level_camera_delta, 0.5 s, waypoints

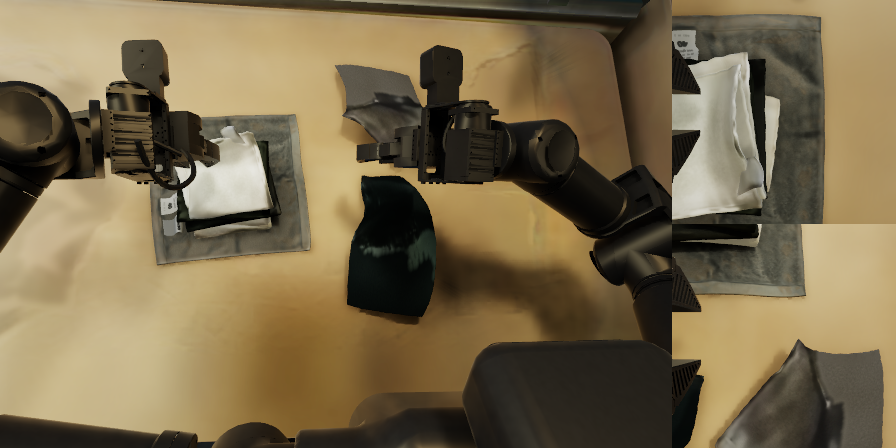R 140 683 266, -32 91 26, 95 30 11, 36. L -159 685 248, 2 99 17, 100 -3 8, 27. Camera 846, 11 97 20, 99 -11 0

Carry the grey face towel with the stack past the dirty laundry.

R421533486487499503493 L399517492501499490501
